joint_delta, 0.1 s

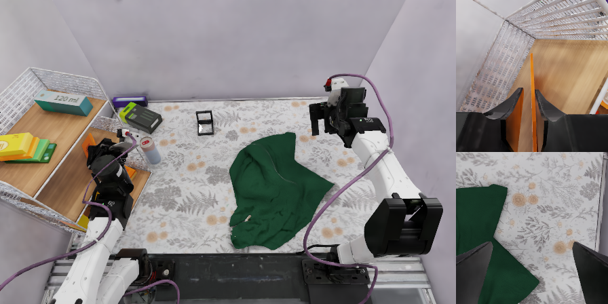R joints 0 88 77 -29 1 -10, 428 -314 228, 78 -2 -63, 10 -98 14, 92. L joints -1 48 33 14 -32 51, 298 416 292, 85 53 -2, 31 -53 -79, 15. Camera -121 7 903, 55 2 -84, 0 -100 -3

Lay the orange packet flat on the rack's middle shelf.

L467520510505467497499
